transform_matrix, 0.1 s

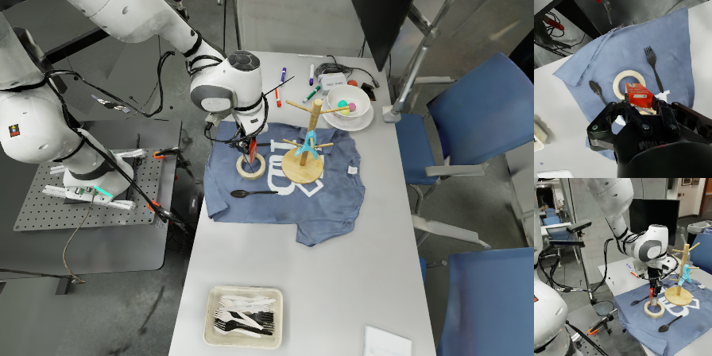R 488 73 129, -2 0 -100, 45 89 -1, 49. Camera 521 -421 856, 3 45 -89, 100 -6 0
matrix: -0.891 0.453 -0.022 0.488 0.453 0.892 -0.003 0.073 0.018 -0.012 -1.000 0.129; gripper: 0.049

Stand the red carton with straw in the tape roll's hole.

matrix: -0.910 0.415 -0.004 0.486 0.415 0.910 0.003 0.060 0.005 0.001 -1.000 0.125
